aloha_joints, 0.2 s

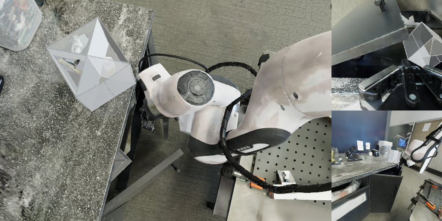R joints 2 35 1 -122 -4 180 2, 649 46 342, 36 3 -93, -9 100 0, 0. Camera 533 205 1208, 6 -20 -98, -96 -30 0
[0.043, 0.618, 0.012, -2.135, -0.075, 3.140, 0.039, 0.00]

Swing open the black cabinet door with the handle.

[0.057, 0.648, 0.002, -2.111, -0.066, 3.156, 0.056, 0.00]
